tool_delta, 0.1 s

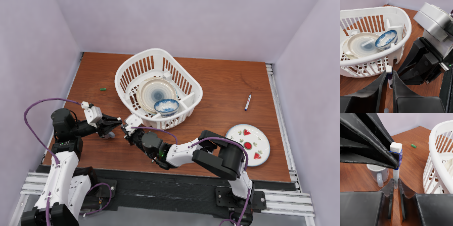R -182 767 363, -75 2 66, 66 0 75, 8. L -192 710 364, 89 9 45, 45 5 -89, 11. Camera 906, 1 87 49, 100 -1 0

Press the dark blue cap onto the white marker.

R453503491500487495513 L507501501498502504489
